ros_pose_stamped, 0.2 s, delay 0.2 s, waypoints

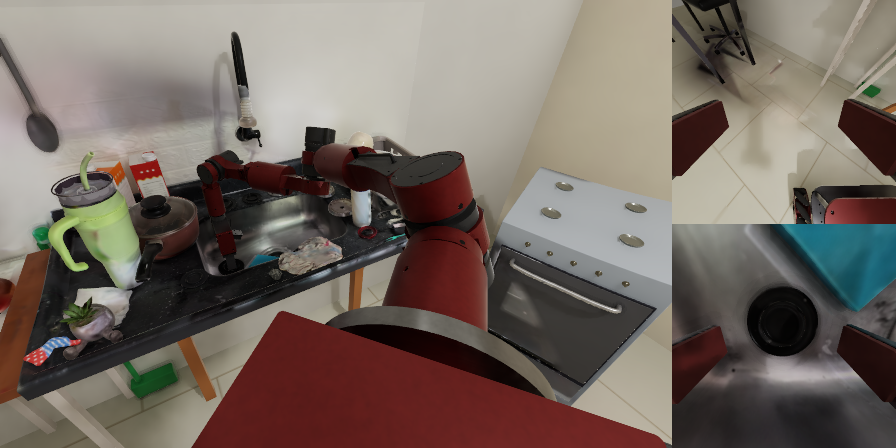R 625 -632 -77, 0 0 -100, -74 68 0, 92. L 470 416 -129, 76 -1 -65, 0 -100 2, 92. Base. Head -69 37. Camera 52 -54 606, 28 -75 -60, -93 -36 1
right_pose: {position: {x: 0.6254, y: -0.6320, z: -0.0772}, orientation: {x: 0.402, y: -0.916, z: -0.001, w: 0.000}}
right_gripper: {position: 0.0917}
left_pose: {position: {x: 0.4703, y: 0.4163, z: -0.1294}, orientation: {x: 0.909, y: 0.003, z: 0.418, w: 0.008}}
left_gripper: {position: 0.0918}
base: {forward: 0.0000, left: 0.0000, turn_left: 0.000}
head: {pan: -1.200, tilt: 0.648}

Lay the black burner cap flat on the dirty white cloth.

right_pose: {position: {x: 0.6255, y: -0.6319, z: -0.0810}, orientation: {x: 0.404, y: -0.915, z: -0.002, w: 0.001}}
right_gripper: {position: 0.0920}
left_pose: {position: {x: 0.4708, y: 0.4162, z: -0.1292}, orientation: {x: 0.909, y: 0.003, z: 0.417, w: 0.007}}
head: {pan: -1.199, tilt: 0.647}
